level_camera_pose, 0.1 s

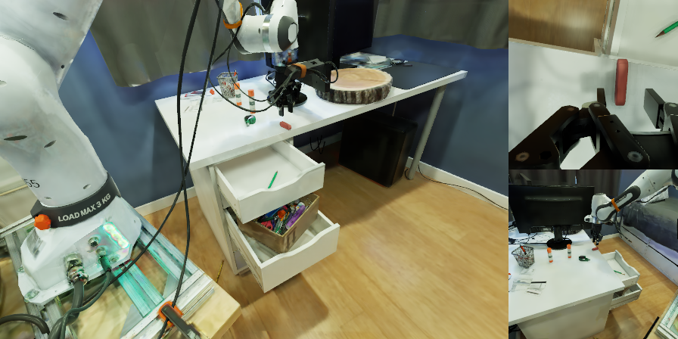R 86 370 883, 0 100 0, -80 0 -60, 42. Camera 438, -5 58 81, 100 9 0
R522593471500600500420500440042

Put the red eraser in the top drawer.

R521593470500600500420499440042
